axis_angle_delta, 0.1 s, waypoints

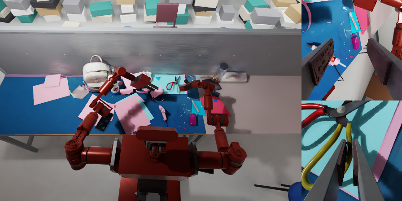R 695 -243 50, 50 34 -80, 49 -87 -6, 7. L 531 0 228, -5 -83 -55, -21 -53 82, 43. Camera -156 29 1251, 50 0 -87, 4 -100 2

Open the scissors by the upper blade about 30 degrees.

right position: 0.0 -0.1 0.0; rotation: 0.51 -0.67 -0.53 0.2; gripper: 0.0
left position: 0.0 0.1 0.0; rotation: -0.81 -0.21 0.55 1.0; gripper: 4.5
